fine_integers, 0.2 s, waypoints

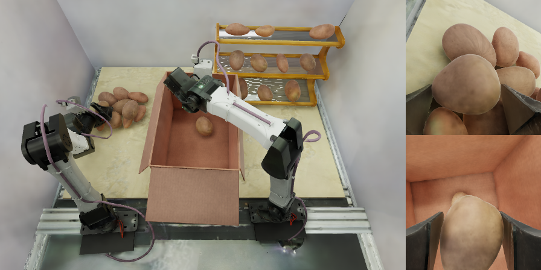R 369 -60 228, 75 -26 -60, -25 -96 10, 72. L 477 396 40, 98 -11 -19, -1 -89 45, 88. Camera -122 -17 859, 48 -4 -88, -6 -100 1
36900,-6017,22798,26301,-2727,12771,7165,47658,39643,4043,21374,3969,17124,8775

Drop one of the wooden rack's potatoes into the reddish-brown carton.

31993,-3974,16222,28155,-2533,11636,3072,48854,39462,5115,21130,3668,17524,8840
